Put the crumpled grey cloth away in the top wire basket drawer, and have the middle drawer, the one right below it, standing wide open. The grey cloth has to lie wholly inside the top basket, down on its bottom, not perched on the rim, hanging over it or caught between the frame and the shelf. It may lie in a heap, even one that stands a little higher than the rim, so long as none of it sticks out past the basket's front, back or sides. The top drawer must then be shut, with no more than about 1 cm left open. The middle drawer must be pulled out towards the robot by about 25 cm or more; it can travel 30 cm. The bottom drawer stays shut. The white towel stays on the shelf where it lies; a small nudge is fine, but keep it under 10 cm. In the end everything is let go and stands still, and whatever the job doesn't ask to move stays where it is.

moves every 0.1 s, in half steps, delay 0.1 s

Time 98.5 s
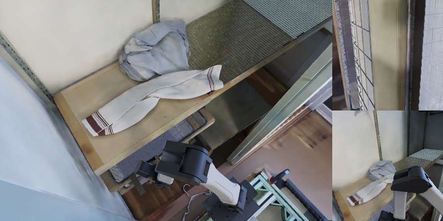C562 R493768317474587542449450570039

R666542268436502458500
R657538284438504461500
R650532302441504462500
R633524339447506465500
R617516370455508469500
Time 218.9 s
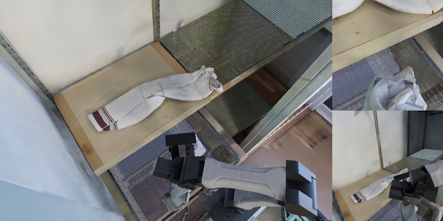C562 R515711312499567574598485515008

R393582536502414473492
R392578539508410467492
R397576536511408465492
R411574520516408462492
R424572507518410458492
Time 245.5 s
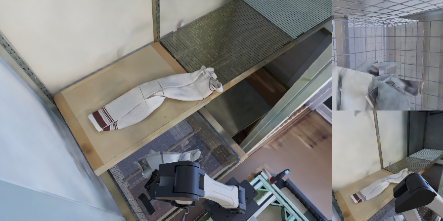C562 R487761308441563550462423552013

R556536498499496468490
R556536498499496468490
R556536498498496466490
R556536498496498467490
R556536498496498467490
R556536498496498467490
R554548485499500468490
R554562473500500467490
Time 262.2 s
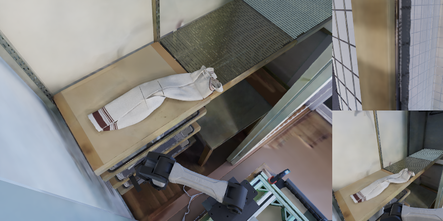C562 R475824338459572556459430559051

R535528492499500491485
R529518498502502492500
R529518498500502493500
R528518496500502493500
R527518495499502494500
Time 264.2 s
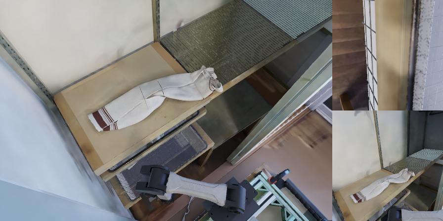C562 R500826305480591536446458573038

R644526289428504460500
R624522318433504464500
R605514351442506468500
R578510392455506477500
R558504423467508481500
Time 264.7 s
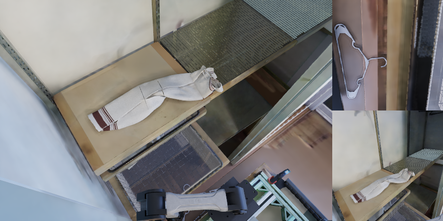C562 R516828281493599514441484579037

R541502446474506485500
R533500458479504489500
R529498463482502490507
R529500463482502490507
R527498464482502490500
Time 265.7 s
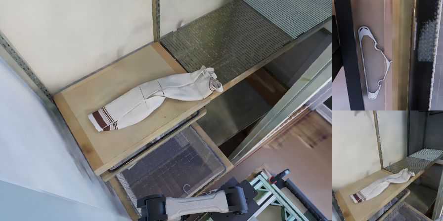C562 R521829274497600504442495581046

R505388492496502498507
R487368499
R476406499
R464454503504498510500
R449492509506498513500
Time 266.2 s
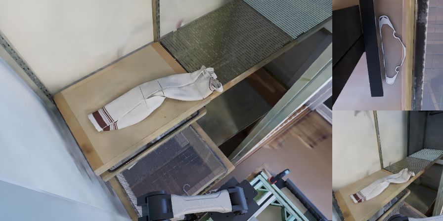C562 R529809271506600498444505582055

R445500511508498516500
R441500511507496519500
R436502512508496521500
R439502512507496519500
R447500510506498517500
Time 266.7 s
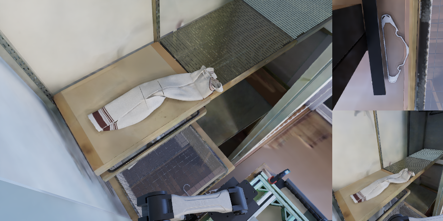C562 R527809271505600499444504583055

R463498509505498511500
R484498508503498505500
R500500504
R507500503
R508500502
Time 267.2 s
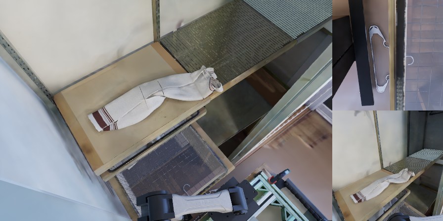C562 R522809272499600501442499582055

R507500500
R507500500
R507500500
R507500500
R507500500
R507500500
R504500500
R504500500
hold
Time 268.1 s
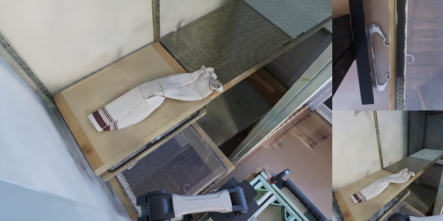C562 R522809272500600501442499582055

hold
hold
hold
hold
hold
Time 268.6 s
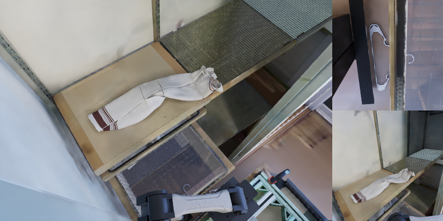C562 R522809272500600501442499582055

hold
hold
hold
hold
hold
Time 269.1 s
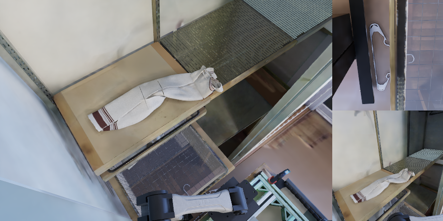C562 R522809272500600501442499582055

done
